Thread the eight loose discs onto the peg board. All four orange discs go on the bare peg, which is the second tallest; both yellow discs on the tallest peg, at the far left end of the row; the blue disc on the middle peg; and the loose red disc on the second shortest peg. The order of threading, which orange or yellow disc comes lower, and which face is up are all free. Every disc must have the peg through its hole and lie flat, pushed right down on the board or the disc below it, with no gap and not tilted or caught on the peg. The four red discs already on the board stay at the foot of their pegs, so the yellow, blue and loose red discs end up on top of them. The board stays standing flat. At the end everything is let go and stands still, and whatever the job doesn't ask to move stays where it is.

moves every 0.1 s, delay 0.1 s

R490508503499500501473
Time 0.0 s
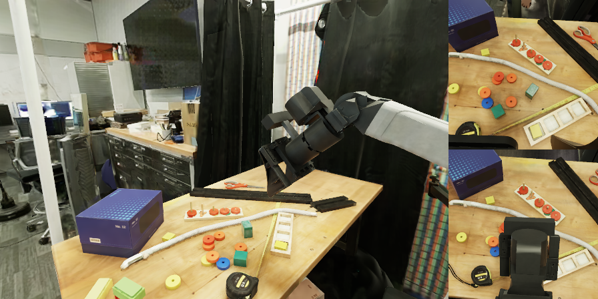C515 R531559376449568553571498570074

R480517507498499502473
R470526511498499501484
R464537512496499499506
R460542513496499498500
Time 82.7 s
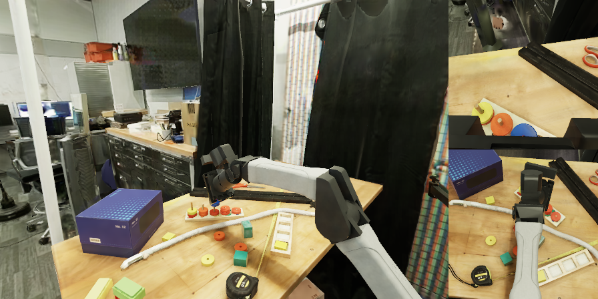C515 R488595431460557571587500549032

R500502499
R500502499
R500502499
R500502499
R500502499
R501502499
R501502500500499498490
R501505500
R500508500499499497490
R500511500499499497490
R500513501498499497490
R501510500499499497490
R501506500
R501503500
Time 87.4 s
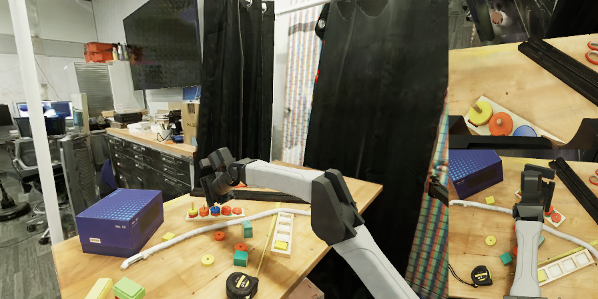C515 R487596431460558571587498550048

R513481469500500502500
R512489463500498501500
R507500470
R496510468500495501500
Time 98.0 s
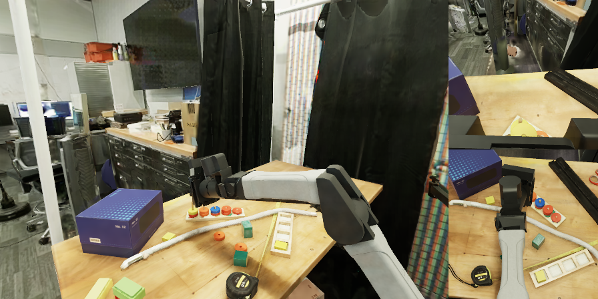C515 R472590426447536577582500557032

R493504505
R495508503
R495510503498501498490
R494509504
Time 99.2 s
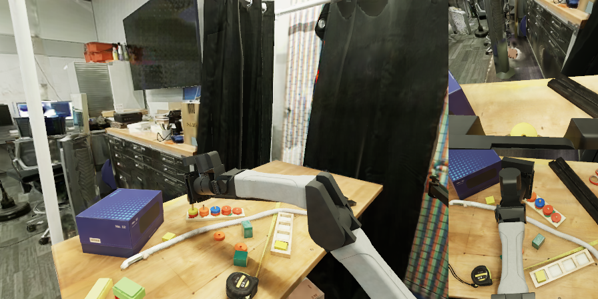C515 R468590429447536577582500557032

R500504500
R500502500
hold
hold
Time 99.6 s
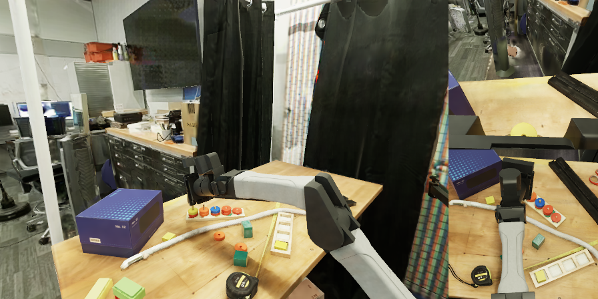C515 R468591429447537576582499557032

R501498501
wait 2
R500499500501500499490
R501499500502499498490
R501499501502498497490
R502499502503498496490
R501502501502498496490
R500505501501498496490
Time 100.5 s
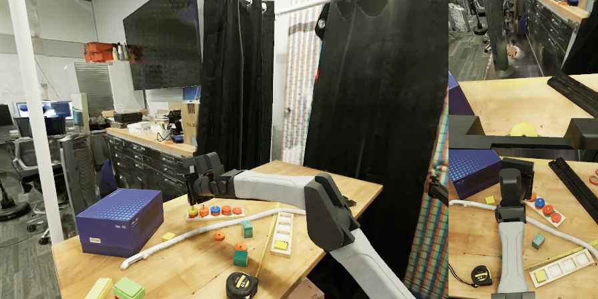C515 R468591429447537577582497558032

R500509501500499497490
R499512501500499497490
R499511500500499497490
R500510500500499497490
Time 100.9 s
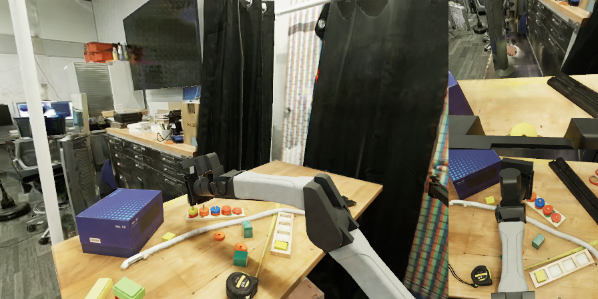C515 R468592430447537576582497558032

R500508500
R501506500
R501506500
R500506501
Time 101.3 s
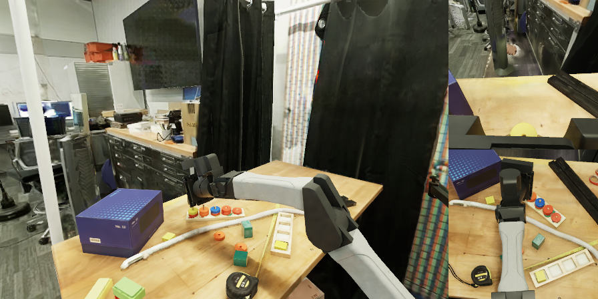C515 R468593430447538576581496558032

R500507501
R499507501
R498505501
R499506501
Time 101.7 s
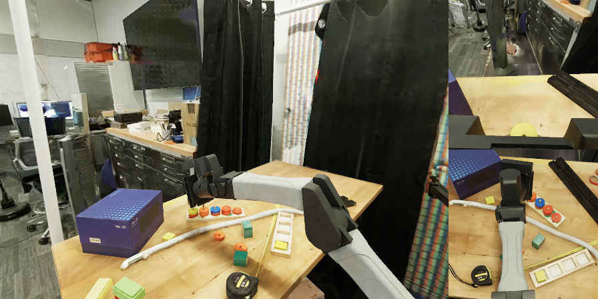C515 R468593430448538576581495558032

R499505501
R499505501
R499505501
R499505501
R499505501
R499505500
R500505500
R501503499
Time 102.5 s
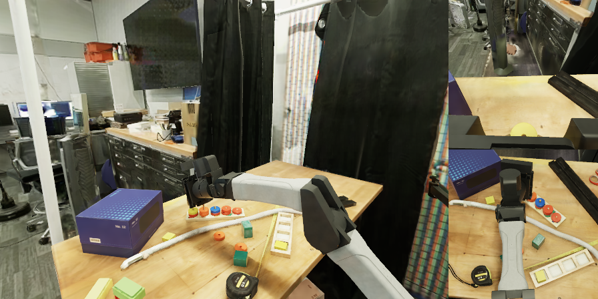C515 R467596430448539576581495558032

R501496499
R501491499
R501491499
R501491499
R501491499501500501515
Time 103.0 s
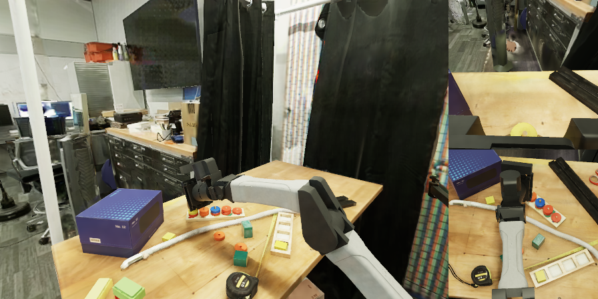C515 R467597430448540576581494558032

R501492499501500501515
R501492499501500501513
R501492499
R501492499
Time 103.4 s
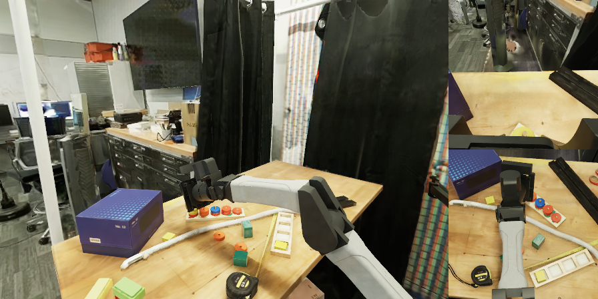C515 R467597430448540576581494558046

R501492500
R501493500
R501495500
R500498499
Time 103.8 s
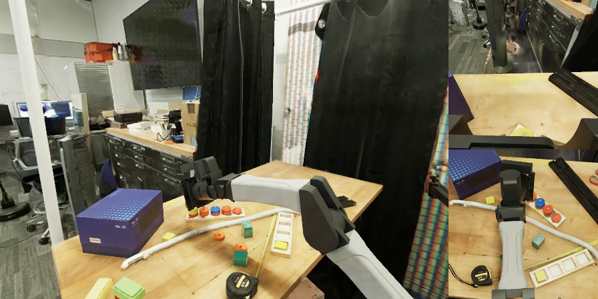C515 R468595430448539576581495558046

R500492500499501503500
R500487500498502506500
R507481490498502505500
R513474479498501505500
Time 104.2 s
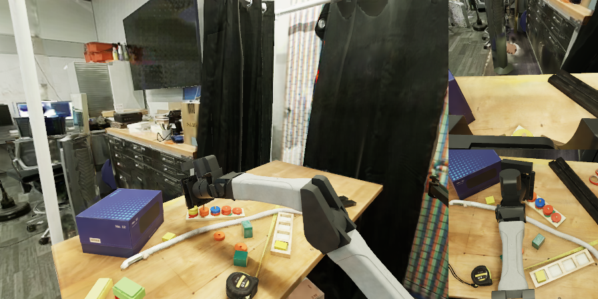C515 R468594430448538576582496558046

R521478470497500502500
R524483467496499501500
R517494472496498501500
R515509471494496499500
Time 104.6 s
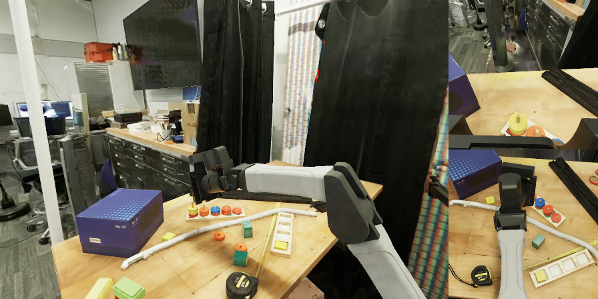C515 R478585420448540575582497558046

R515521470491493496500
R517526468490492495500
R517524467490491495500
R518520469490492495500
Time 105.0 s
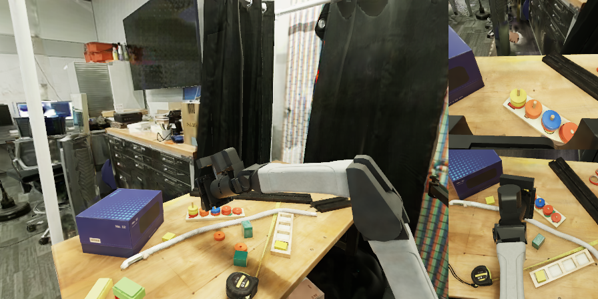C515 R485591411447549570579497561046

R515517473491492496500
R512515477492493496500
R508515482494494496500
R506515485494495496500
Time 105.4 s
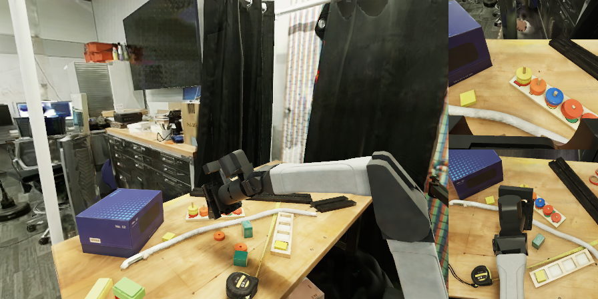C515 R490593404445554564575499566046

R506515487495495497500
R506514488495495497500
R505513488495496497500
R504510490496496497500
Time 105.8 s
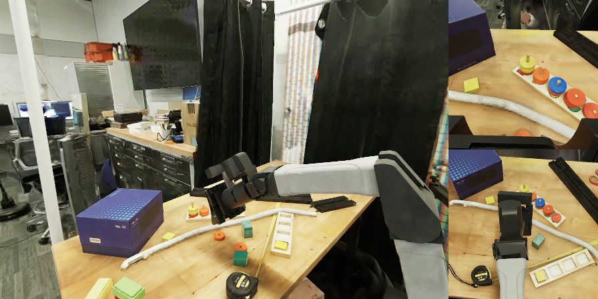C515 R492595401445558560573499568046

R504510491496497498500
R505511490496497497500
R504511492496497498500
R502510494497497498500
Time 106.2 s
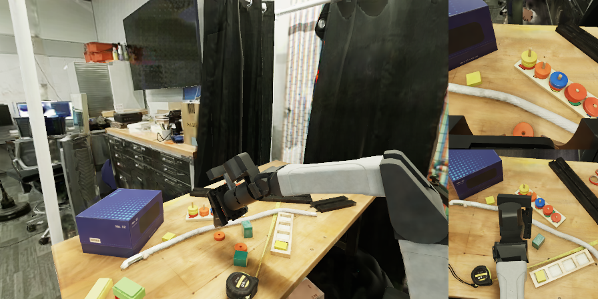C515 R494596399445559559572499569046

R500509496497498499500
R500508497497498499500
R499508498497498499500
R499508498497498499500
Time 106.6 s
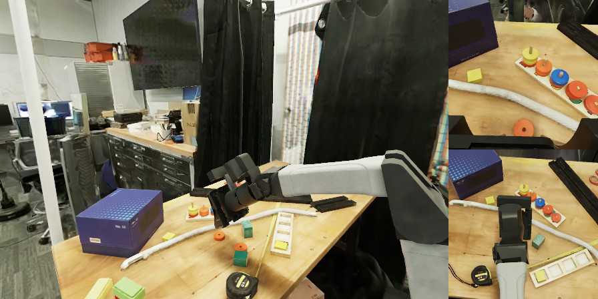C515 R494596398444560558572499570046

R500507499
R500506500
R500506500
R499505500
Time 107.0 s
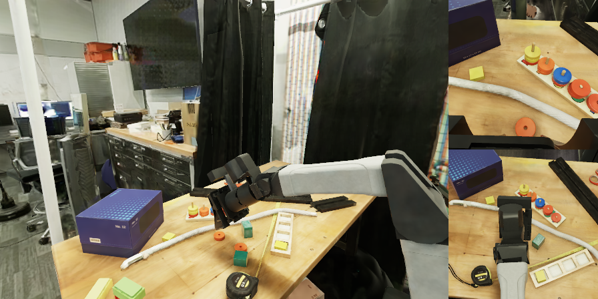C515 R494597397444561556571500571046

R499505500
R499504501
R499504501
R499504501
R499504501
R499503501
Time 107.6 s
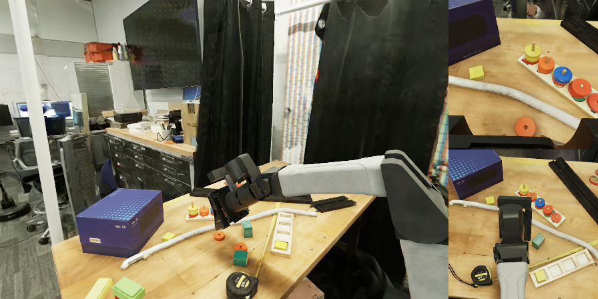C515 R494597397444562556571500571046

hold
hold
R499498500
R499498500
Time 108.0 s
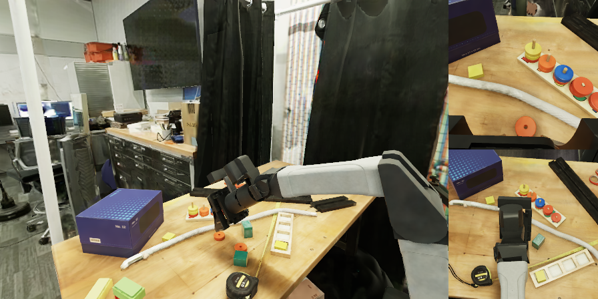C515 R494598397444562555571500571046

R499498500
hold
R499498500
R499498500
R499498500
hold
R496506505501502501500
R494512509501503500500
R494513510501503501500
R495514511501504501500
R495510510502504502500
R495508509502504503500
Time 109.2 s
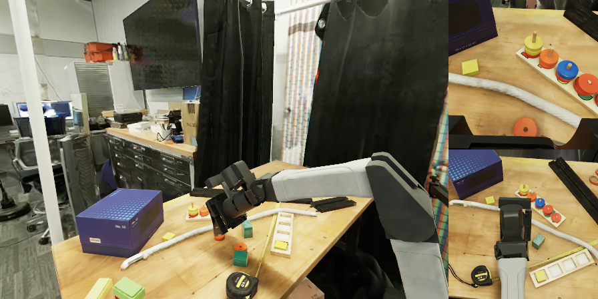C515 R493603399446564555571500570046

R496509508502504502500
R498509506501504502500
R499511504501503501500
R500512503500503501500
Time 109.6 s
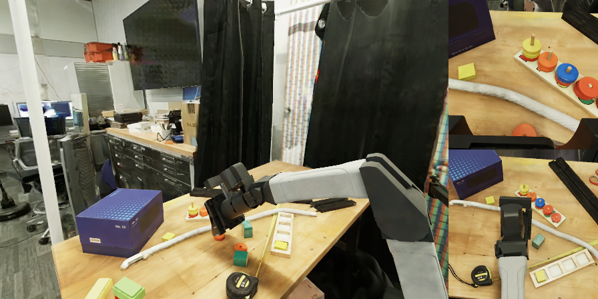C515 R492604401446562557572500569046

R501514503
R501515503
R501513502
R500510502
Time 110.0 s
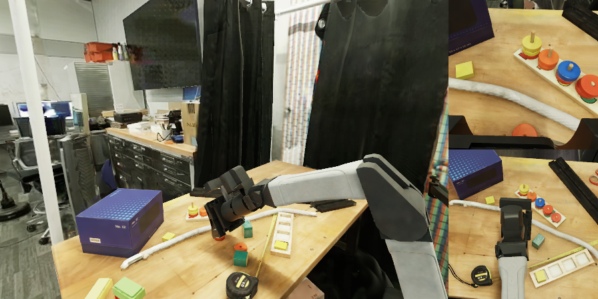C515 R492607401446562556572500569046

R501507502
R501505502
R501506502
R501506501
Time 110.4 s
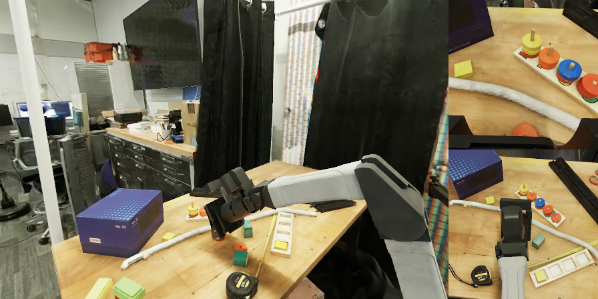C515 R491607401446562557572500569046

R501505501
R501503501
hold
hold
